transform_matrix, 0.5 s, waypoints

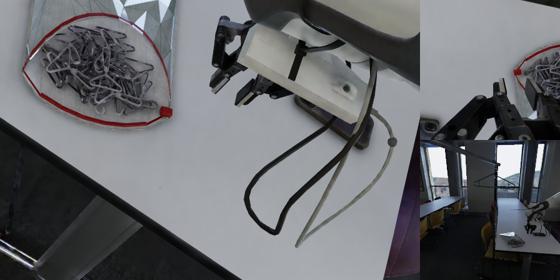R 636 -208 156, 0 0 -100, 47 88 0, 31. Camera 302 210 696, 38 -52 -76, -22 -85 47
matrix: -0.882 0.471 -0.002 0.636 0.471 0.882 0.003 -0.208 0.004 0.002 -1.000 0.156; gripper: 0.031

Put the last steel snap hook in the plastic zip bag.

matrix: -0.881 0.472 -0.002 0.638 0.472 0.881 0.003 -0.208 0.004 0.002 -1.000 0.154; gripper: 0.030
